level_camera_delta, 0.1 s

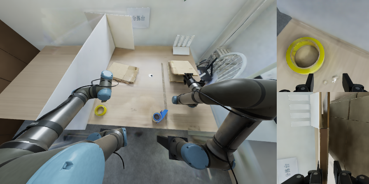R 457 655 514, -3 32 95, -3 95 -32, 21. L -363 666 262, -48 85 -22, -42 0 91, 50. Camera 785, -3 90 44, 100 3 0

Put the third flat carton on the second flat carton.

R500523493488500501539 L483525483500500500499
